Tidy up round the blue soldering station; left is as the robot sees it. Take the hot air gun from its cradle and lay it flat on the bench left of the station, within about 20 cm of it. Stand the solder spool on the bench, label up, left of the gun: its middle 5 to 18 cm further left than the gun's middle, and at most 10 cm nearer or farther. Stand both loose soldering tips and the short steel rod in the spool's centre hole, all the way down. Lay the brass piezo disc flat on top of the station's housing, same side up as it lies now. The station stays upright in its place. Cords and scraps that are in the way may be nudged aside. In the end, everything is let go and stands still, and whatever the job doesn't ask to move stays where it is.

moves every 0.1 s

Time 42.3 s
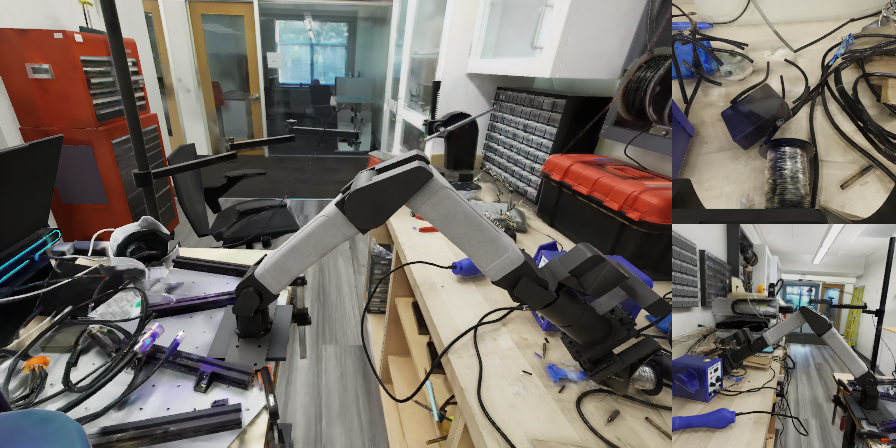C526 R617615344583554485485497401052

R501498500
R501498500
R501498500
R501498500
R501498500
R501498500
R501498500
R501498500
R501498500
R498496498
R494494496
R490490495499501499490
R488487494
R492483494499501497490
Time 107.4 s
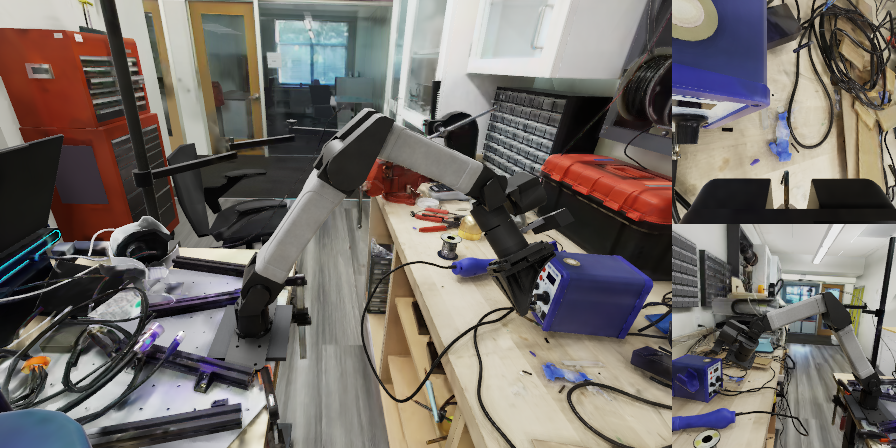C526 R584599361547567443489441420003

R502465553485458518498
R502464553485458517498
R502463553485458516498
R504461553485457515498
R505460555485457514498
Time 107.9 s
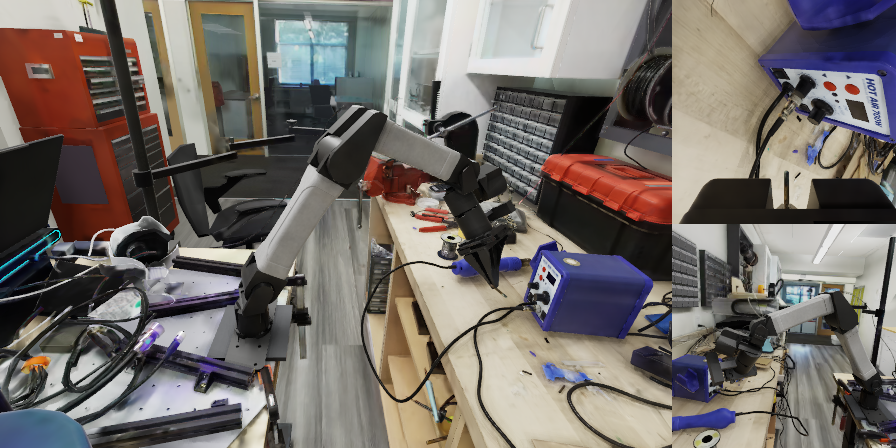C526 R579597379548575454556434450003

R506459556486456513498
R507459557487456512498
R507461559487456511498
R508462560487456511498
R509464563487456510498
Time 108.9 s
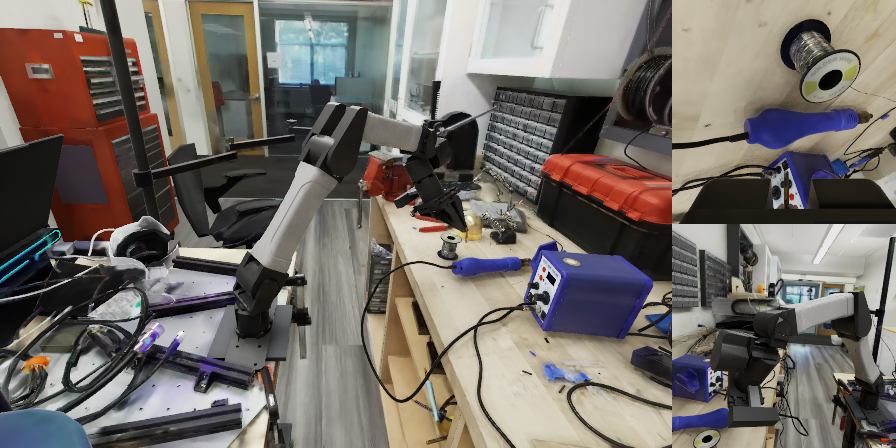C526 R580585416550582473579469554003

R510485567487460507498
R510484564489463505498
R507497553491470505498
R506508544492476505498
R505516531495485505498
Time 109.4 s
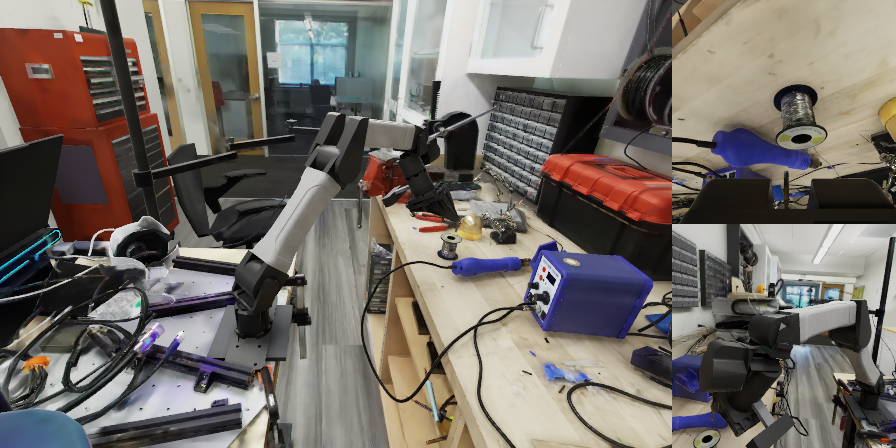C526 R582588435548585477550495586003

R505518522498491503498
R505505518502495500498
R506493518505497497498
R506490517506498496498
R506489517507498496498
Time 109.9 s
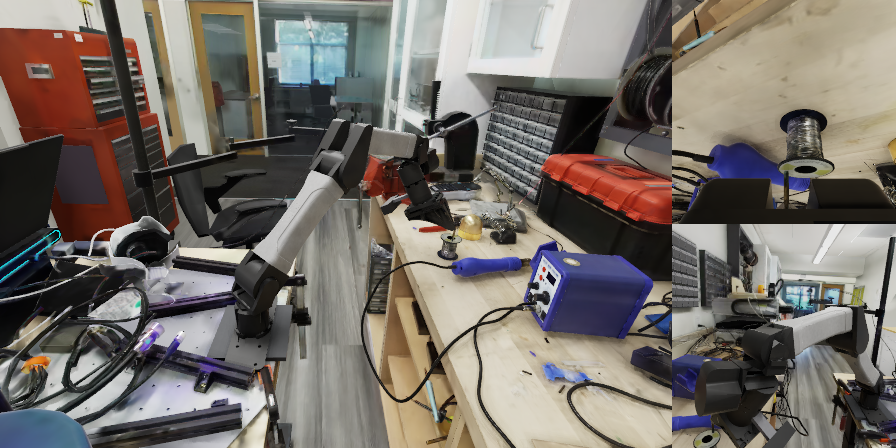C526 R582593436545586474546503589003

R506489517507499495498
R506489517507499495498
R505490516507499495498
R504492513506499496498
R504495510504500497498
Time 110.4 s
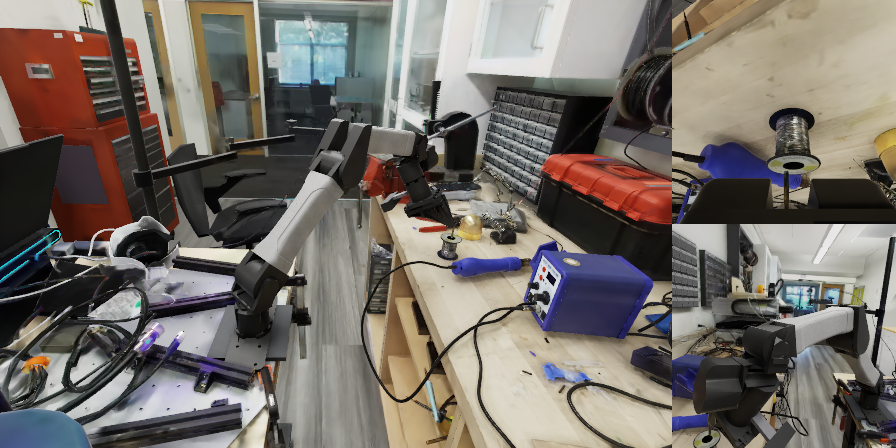C526 R583592438546586478544500590003

R504495506503500497498
R504496503502501497498
hold
hold
R499501498
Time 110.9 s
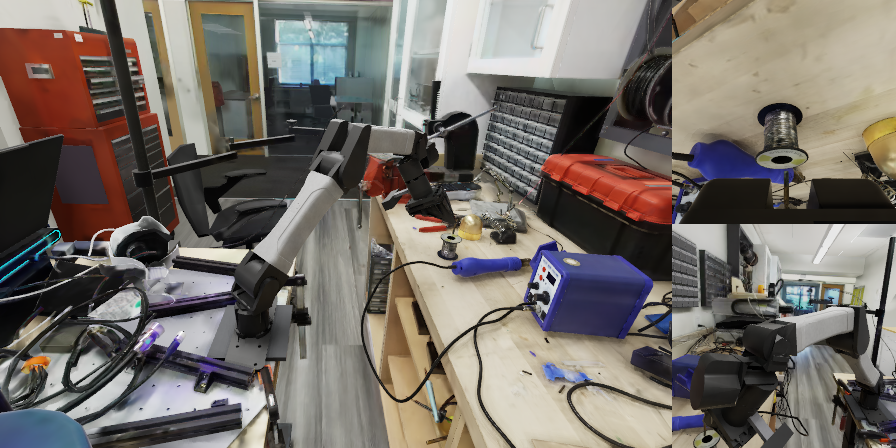C526 R584591440548585481544495590003

R499501498
R499501497
R499501497
R499501497
R499501497
R499500498
hold
R500498498
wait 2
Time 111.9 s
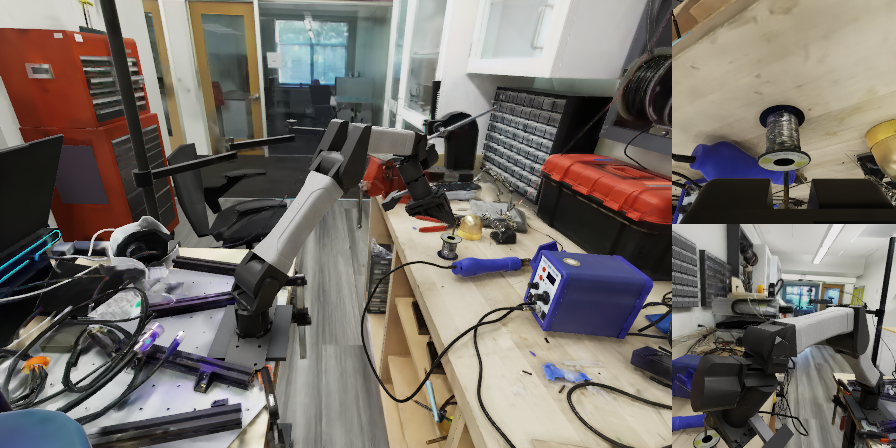C526 R584591440548585480545496589003

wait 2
R500502500
R500505500499500501498
R500505500
R500507501
R500510500499500502498
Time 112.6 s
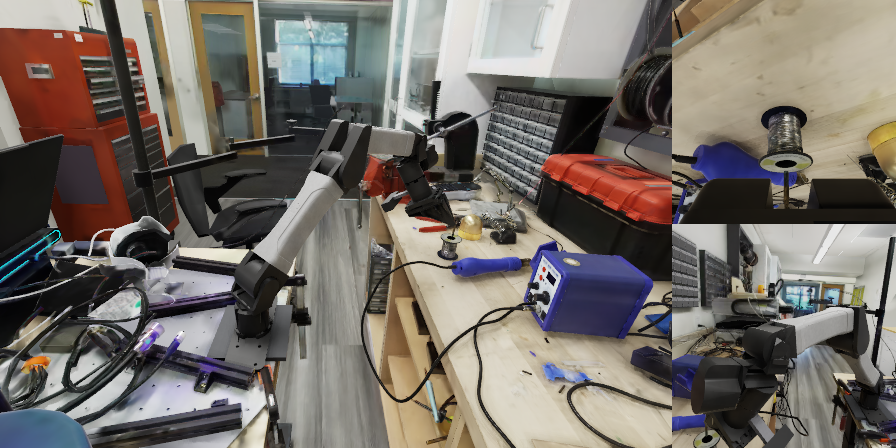C526 R584592440548585479545497589003

R500511501
R501512501
R501515501498500503498
R501516501498500503498
R500518501498500503498
R500516501498500503498
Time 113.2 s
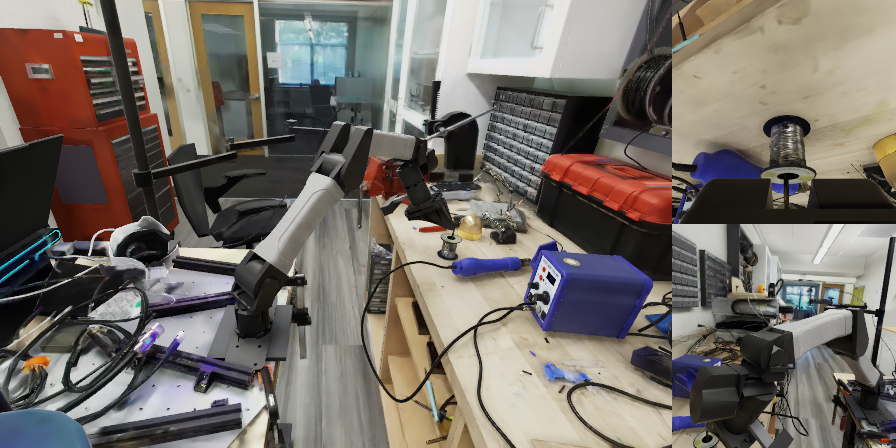C526 R583595440546586478545499589003

R500513501
R500515501498500503498
R500517501498500503498
R500516501498500503498
R500512501
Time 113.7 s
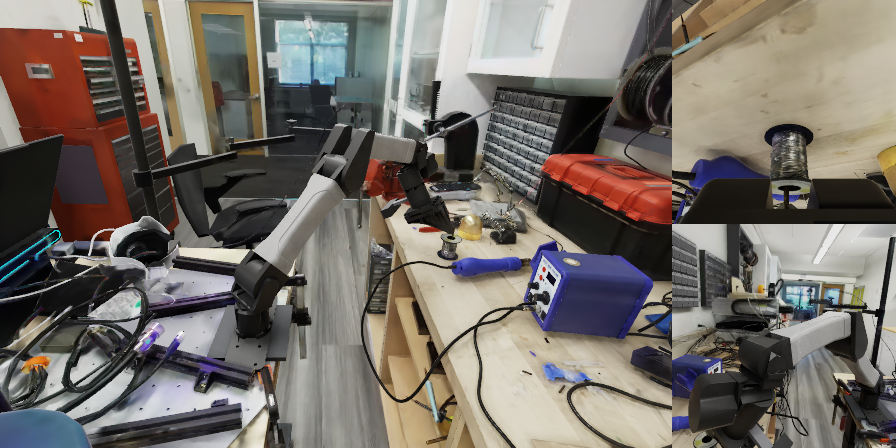C526 R583597439545586476545501589003

R501509501
R501507501
R501507501
R501505501
hold
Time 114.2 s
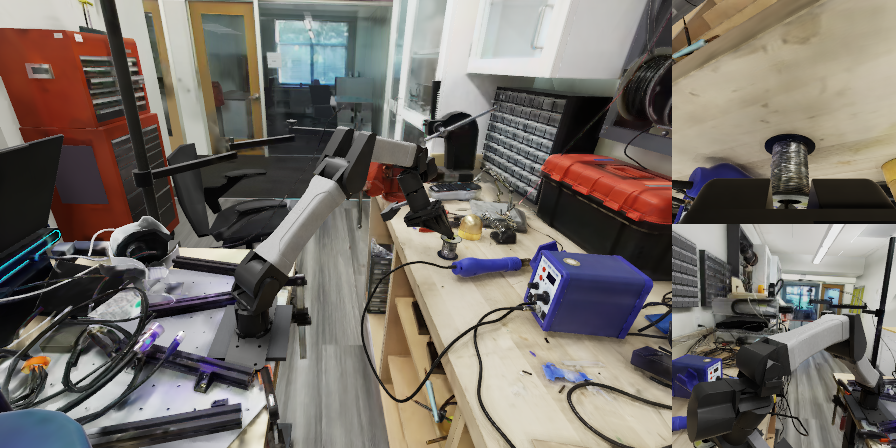C526 R583600440544586475545503589003

R500498501
R499497500
hold
hold
hold
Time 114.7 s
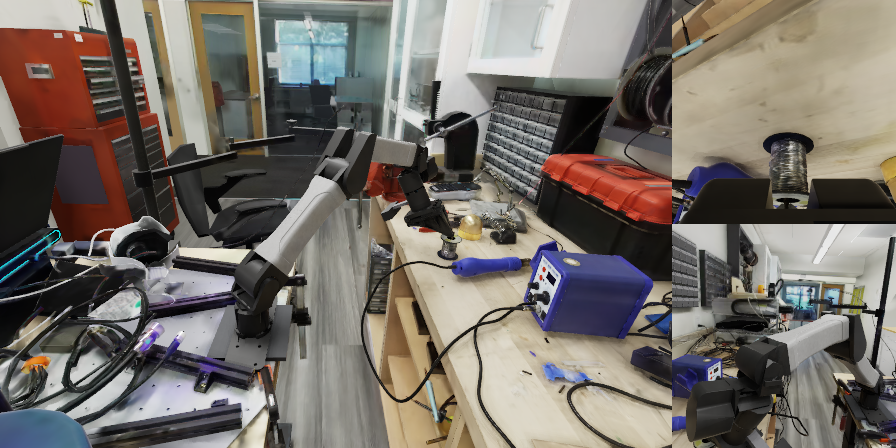C526 R584600440544586475545503589003

hold
hold
hold
R500499500501500500514
R500498500501500500511
R500499500501500500509
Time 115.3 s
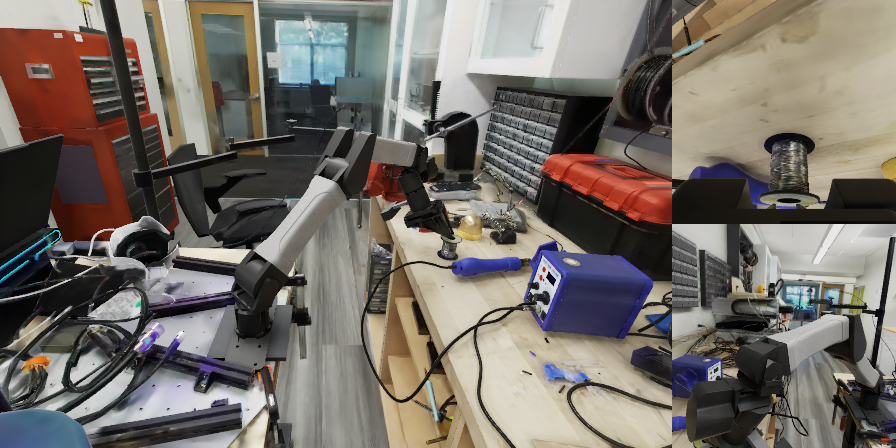C526 R583600440544586475545503589015

hold
hold
hold
hold
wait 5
R501498500
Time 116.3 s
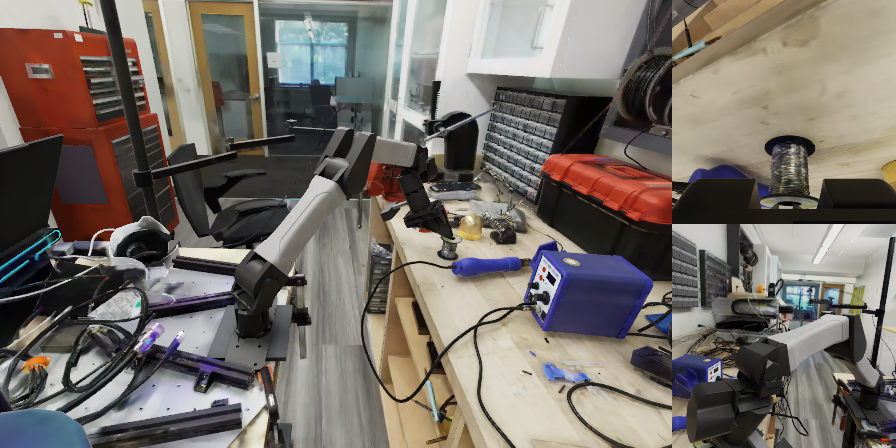C526 R583601440543587475545503589012

R501497500
R501497501
R501497501
R501497501
R501497501
R501497501
R501497501
R501497501
R501498501
R501498500
R501498500
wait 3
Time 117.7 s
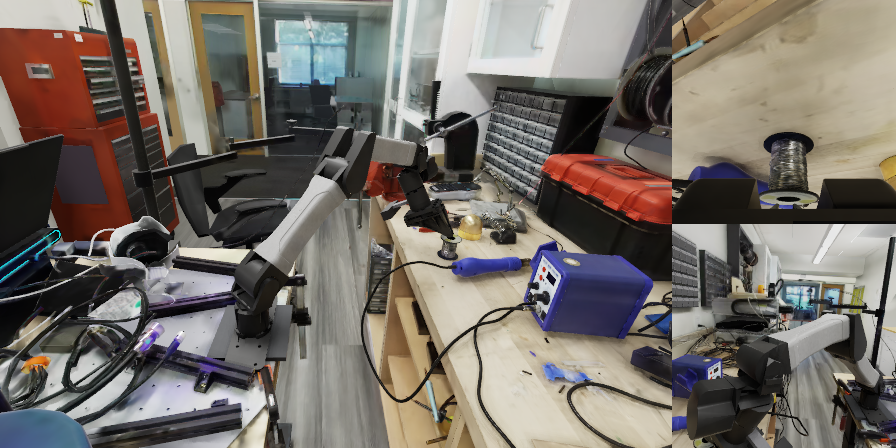C526 R583600440544587476545502589012

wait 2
R500493500501500499500
R500484501502500498500
R499472500504499496500
R498462499505500494500
R496460497505499494500
R494464496504499495500
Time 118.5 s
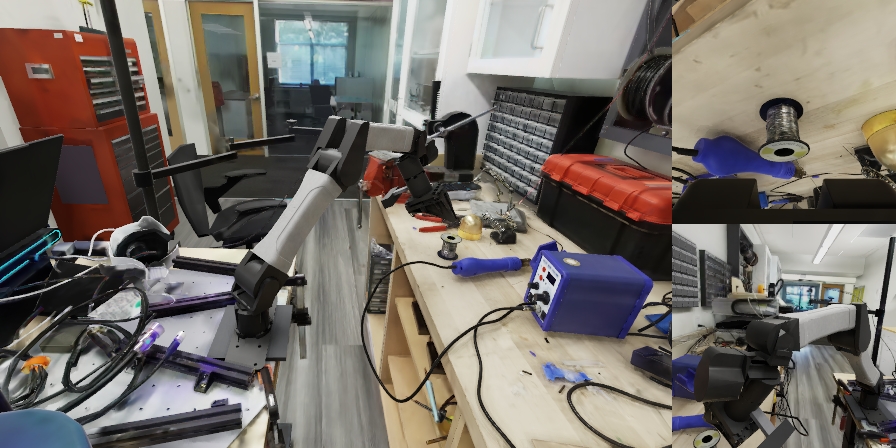C526 R583589440549585481544494589012

R494477496502499497500
R496486498501499499500
R498498500
R499504500
R499505500
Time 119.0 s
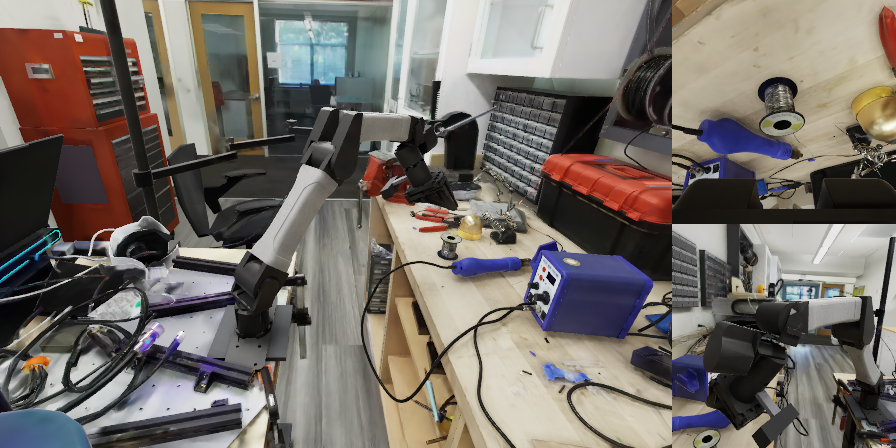C526 R582580439553583485544488589012

R499505500
R499505500
R499505500
R499505500
R499505500
R499505500
R499505500
R499505500
R499504500
R499504500
R499504500
R499504500
R499504500
R499504500
R500503500
R500503500
R500503501
R500503501
R500503501
R500502501
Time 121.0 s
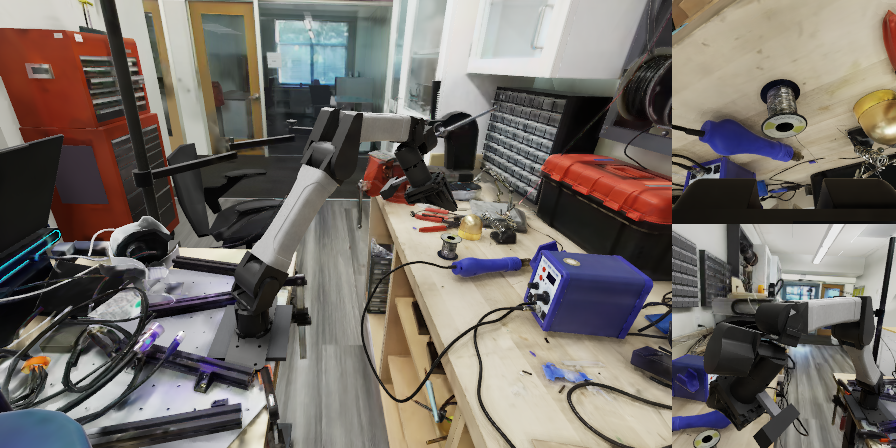C526 R582580439552584484544490589012

hold
hold
hold
hold
hold
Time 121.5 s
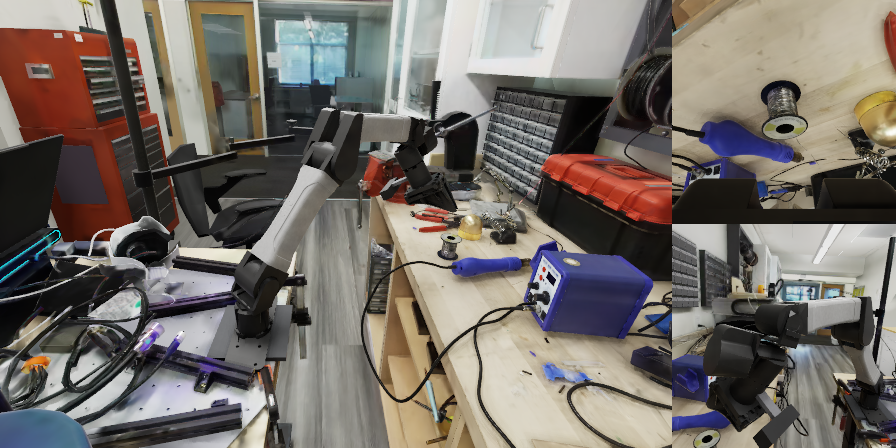C526 R582581439552584484544490589012

hold
hold
hold
hold
hold
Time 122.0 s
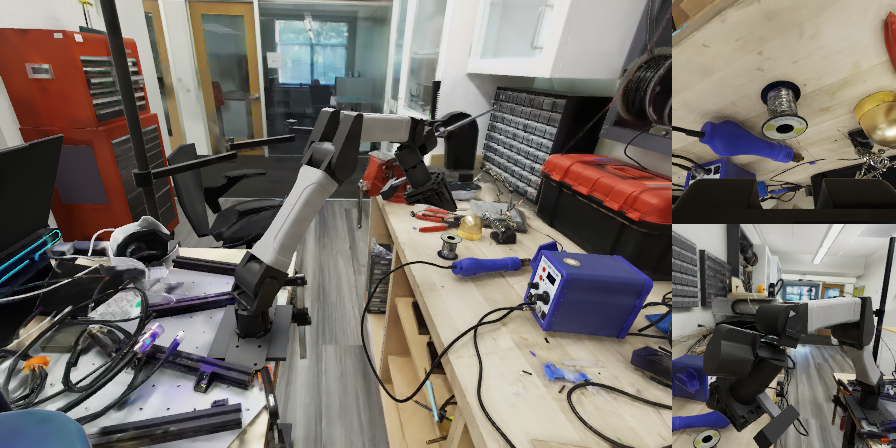C526 R582581439552584484544490589012

hold
hold
hold
hold
hold
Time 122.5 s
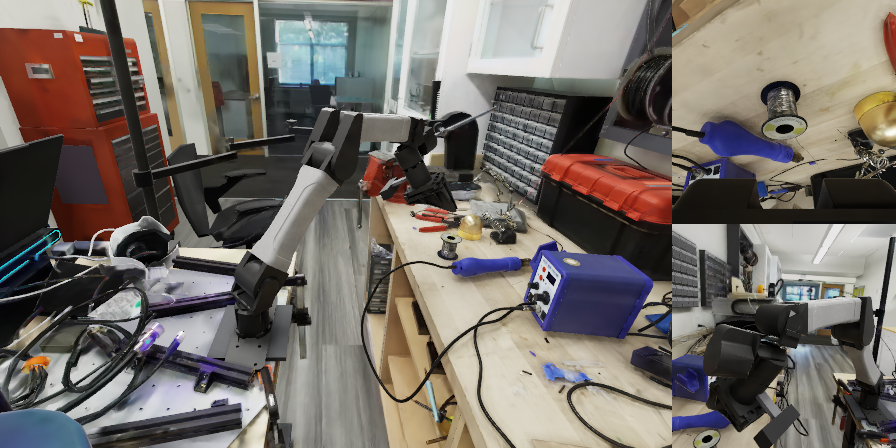C526 R582581439552584484544490589012

done
